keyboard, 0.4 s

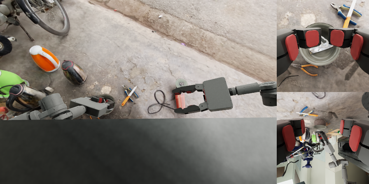R 246 795 291, -85 53 0, -1 -1 -100, 106. L -241 911 342, 16 86 49, 94 3 -35, 2. Base. Camera 1048, 0 91 41, 100 0 0

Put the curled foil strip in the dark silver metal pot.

L> a2 f19 w1 x2
